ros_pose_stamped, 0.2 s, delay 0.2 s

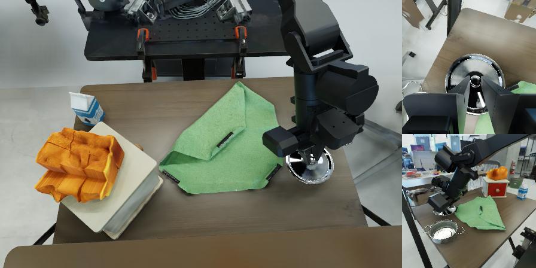R 571 262 57, 50 23 -83, 42 -91 0, 14. Camera 776 36 563, -45 0 -89, 0 100 0
pose: {position: {x: 0.5708, y: 0.2624, z: 0.0571}, orientation: {x: -0.935, y: -0.205, z: -0.282, w: 0.060}}
gripper: {position: 0.0142}

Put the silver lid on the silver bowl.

pose: {position: {x: 0.5693, y: 0.2617, z: 0.0645}, orientation: {x: -0.935, y: -0.205, z: -0.282, w: 0.060}}
gripper: {position: 0.0013}
